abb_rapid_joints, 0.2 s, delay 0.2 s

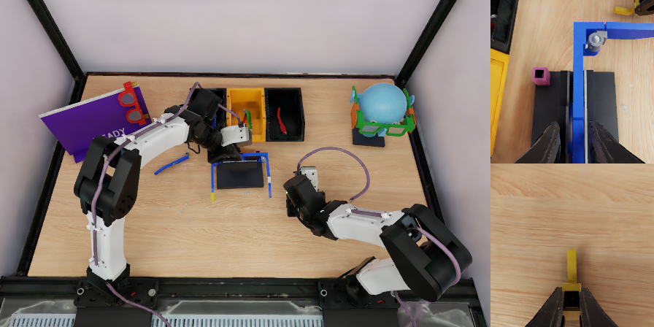R joints 39 80 24 1 22 27, 269 -174 32, 65 3 -76, 6 -100 2, 11. L joints -27 115 85 -36 33 50, 360 6 103, 4 -63 -78, -100 -7 1, 21. Camera -164 -6 964, 50 -1 -87, 0 -100 1
T_ROB_R: MoveAbsJ [38.6,80.2,23.7,0.9,22.2,27.2], vmax, fine, tool0;
T_ROB_R: g_MoveTo 10.9;
T_ROB_L: MoveAbsJ [-27.5,114.9,84.6,-36.5,33.0,50.2], vmax, fine, tool0;
T_ROB_L: g_MoveTo 21.0;

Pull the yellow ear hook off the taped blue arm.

T_ROB_R: MoveAbsJ [36.2,94.6,19.3,33.8,25.9,20.7], vmax, fine, tool0;
T_ROB_R: g_MoveTo 0.0;
T_ROB_L: MoveAbsJ [-18.1,103.1,79.9,-42.8,37.8,53.8], vmax, fine, tool0;
T_ROB_L: g_MoveTo 21.9;
